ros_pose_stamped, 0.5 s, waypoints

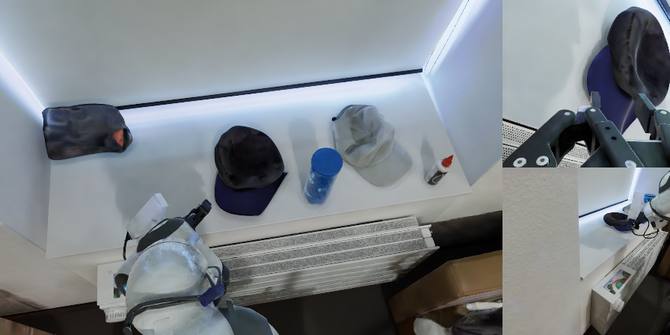R 565 121 114, 73 -29 -62, 31 -67 68, 40. Camera 152 -8 1154, 46 0 -89, 0 -100 0
pose: {position: {x: 0.5646, y: 0.1209, z: 0.1138}, orientation: {x: 0.852, y: 0.294, z: 0.328, w: 0.284}}
gripper: {position: 0.0395}

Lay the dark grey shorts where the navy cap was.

pose: {position: {x: 0.5999, y: 0.1817, z: 0.1553}, orientation: {x: 0.963, y: -0.090, z: 0.248, w: 0.061}}
gripper: {position: 0.0392}
